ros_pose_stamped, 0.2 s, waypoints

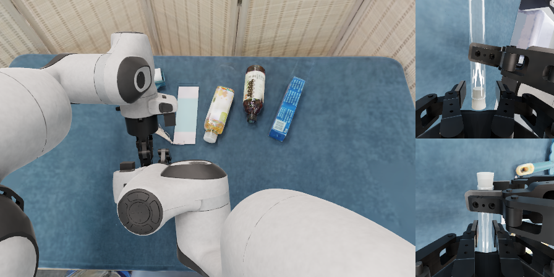R 437 106 134, 46 3 -89, 89 5 46, 19. L 438 156 136, -66 -6 -75, -72 -21 66, 42. Camera 222 -7 858, 39 2 -92, 4 -100 0
right_pose: {position: {x: 0.4369, y: 0.1056, z: 0.1337}, orientation: {x: 0.667, y: 0.707, z: 0.173, w: 0.161}}
right_gripper: {position: 0.0190}
left_pose: {position: {x: 0.4385, y: 0.1560, z: 0.1362}, orientation: {x: 0.734, y: -0.579, z: -0.258, w: 0.243}}
left_gripper: {position: 0.0418}

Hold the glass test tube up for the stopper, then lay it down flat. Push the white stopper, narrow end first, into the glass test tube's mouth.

right_pose: {position: {x: 0.4368, y: 0.1012, z: 0.1298}, orientation: {x: 0.672, y: 0.703, z: 0.167, w: 0.162}}
right_gripper: {position: 0.0000}
left_pose: {position: {x: 0.4413, y: 0.1659, z: 0.1358}, orientation: {x: 0.735, y: -0.579, z: -0.257, w: 0.242}}
left_gripper: {position: 0.0420}
